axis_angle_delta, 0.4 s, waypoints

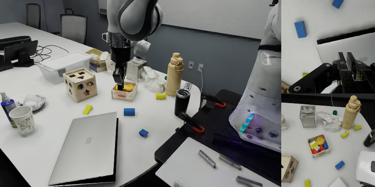R 455 182 248, 2 3 -100, -54 84 2, 11. Camera -13 594 599, 56 -64 -53, -75 -67 1

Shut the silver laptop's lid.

position: 2.5 3.5 -5.7; rotation: -0.26 0.06 0.96 4.7; gripper: 0.1
